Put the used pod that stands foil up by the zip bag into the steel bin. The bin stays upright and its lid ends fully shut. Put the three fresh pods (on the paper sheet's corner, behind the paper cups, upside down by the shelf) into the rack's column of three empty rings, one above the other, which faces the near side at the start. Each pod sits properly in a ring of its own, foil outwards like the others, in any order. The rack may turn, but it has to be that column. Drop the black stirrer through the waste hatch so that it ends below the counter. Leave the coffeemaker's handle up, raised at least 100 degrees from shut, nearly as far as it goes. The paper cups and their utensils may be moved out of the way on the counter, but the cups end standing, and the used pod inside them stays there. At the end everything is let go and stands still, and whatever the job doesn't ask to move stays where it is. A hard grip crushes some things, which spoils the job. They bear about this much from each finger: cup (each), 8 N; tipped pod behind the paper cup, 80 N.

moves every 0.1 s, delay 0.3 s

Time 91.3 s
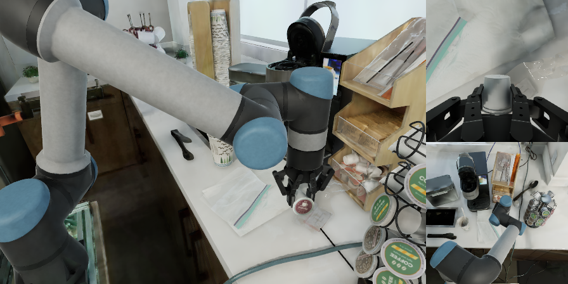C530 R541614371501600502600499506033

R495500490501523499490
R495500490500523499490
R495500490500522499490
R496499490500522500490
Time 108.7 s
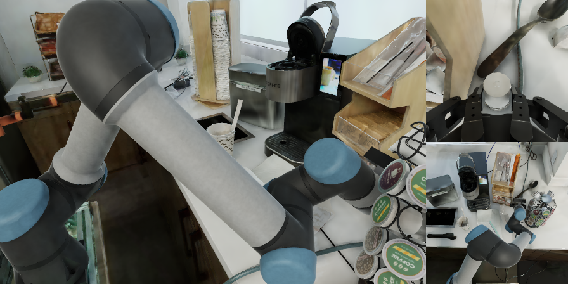C530 R591617360566571524534500406032

R496496501
R492491499
R490488499
R490488499500503500490
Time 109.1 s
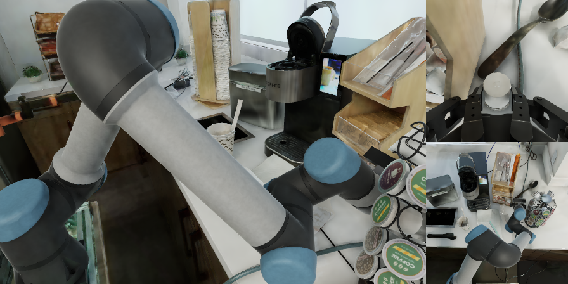C530 R591617360566571524534500406032

R489488500500507500490
R490490500500507500490
R490489501500509500490
R490488501500510500490
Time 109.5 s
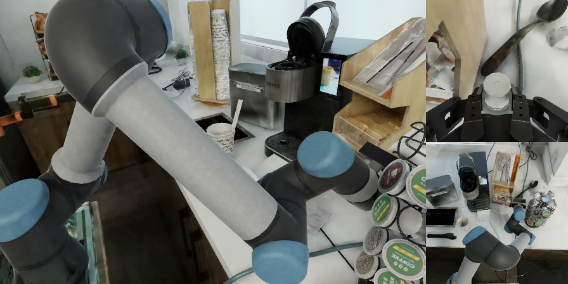C530 R587614360567571523532500405032

R492489501500509500490
R494487499500506499490
R495486498500505499490
R494484497500505499490
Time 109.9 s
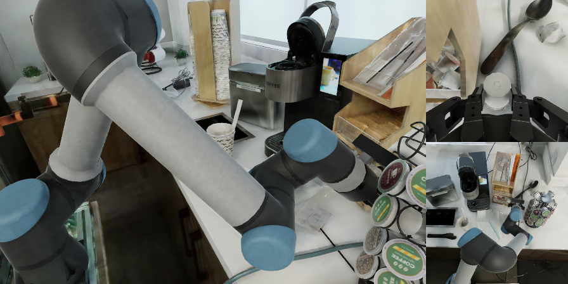C530 R584611360568571516522500403032

R496490498
R497495499
R499498500
R499498500
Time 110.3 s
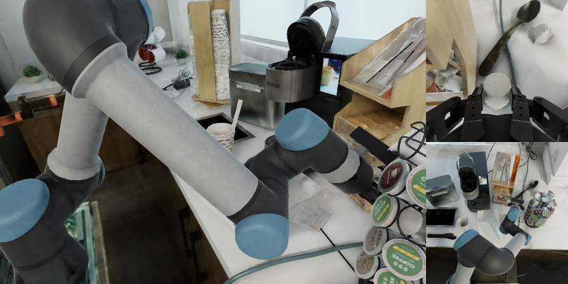C530 R582607359570571510515500401032

R499498500
R499498500
hold
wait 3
R494501500499499505490
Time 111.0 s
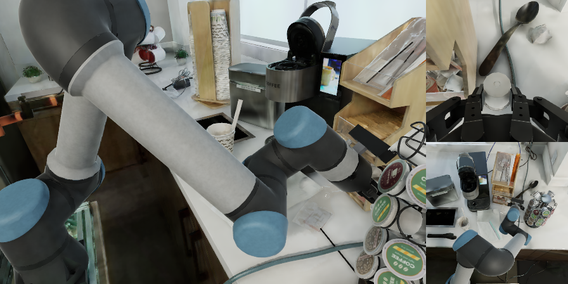C530 R582606359570571510514500401032

R487502499497498510490
R483502499496497513490
R489500499497498509490
R489500500497498509490
R488501500497498510490
R484501500496497513490
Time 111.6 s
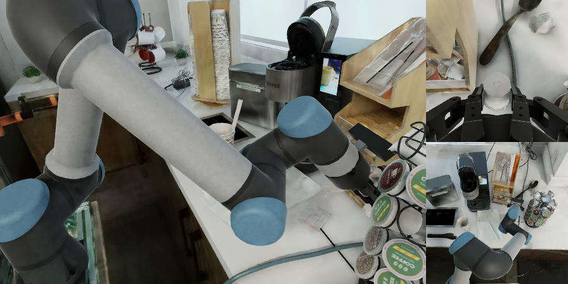C530 R577607359561579509517499401032

R490500500497498508490
R489499500497498508490
R488500500497498510490
R483501500496497513490
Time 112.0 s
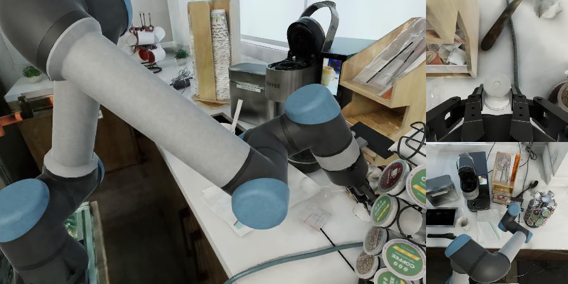C530 R573607358551586508519497402032

R489500500497497509490
R489500500497497508490
R488500500497498510490
R484501499496497513490
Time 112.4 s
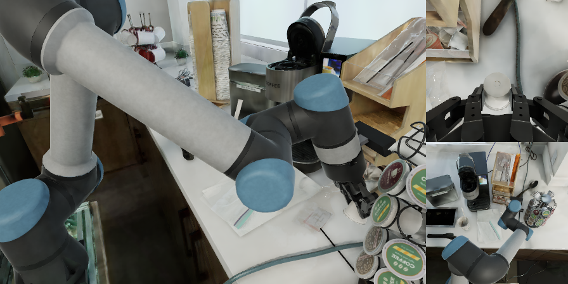C530 R567608358538592505522496403032

R489500500497498509490
R490500500497498508490
R488500500497498510490
R484500499496497513490
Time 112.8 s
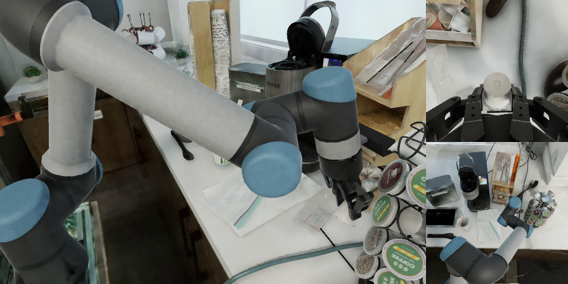C530 R563609358527596502525495403032

R489500500497498509490
R489502500497498509490
R488503500497497510490
R484503499497497513490
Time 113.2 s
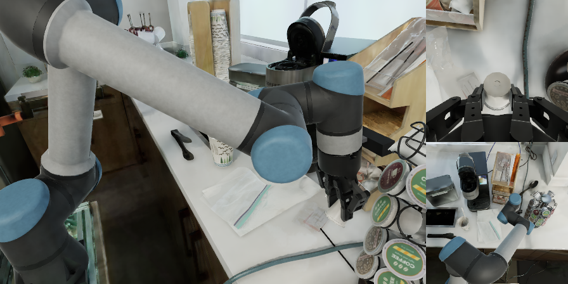C530 R557609357513599498529495405032

R489502500498498509490
R489502500497498509490
R487503500497497510490
R484503500496497513490
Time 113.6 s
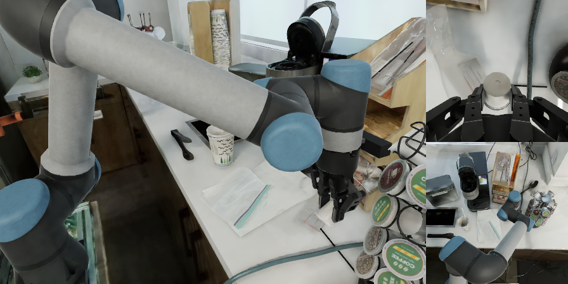C530 R553609357502600495532495406032

R489503500497498510490
R489503500497498510490
R487503500497498511490
R484503500496497513490
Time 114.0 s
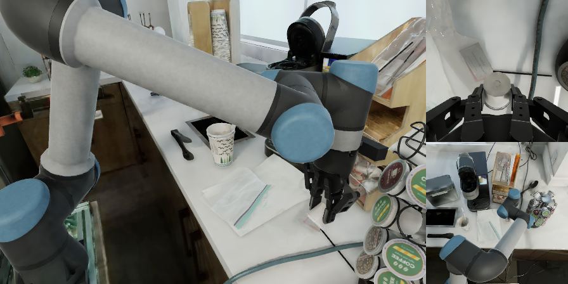C530 R548609356490599491536496407032

R490503500497498509490
R489503499497498509490
R487503499497498510490
R484503499496497513490
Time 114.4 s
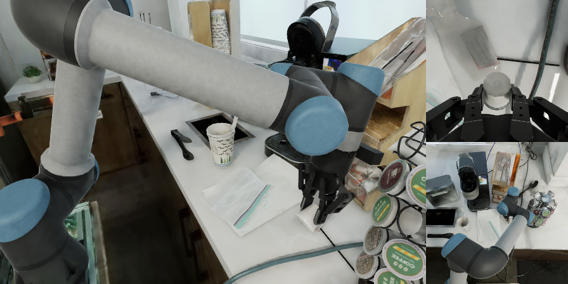C530 R543610356476596487538497408032

R490502500498497509490
R490505500498498509490
R489507500498498509490
R491507500498498508490
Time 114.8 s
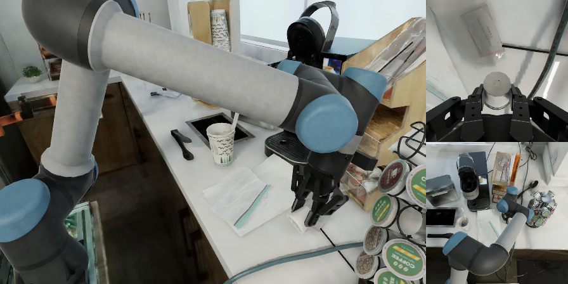C530 R538610356465592482541498409032

R497508500499499504490
R500511501
R500512501
R500507501500500500526
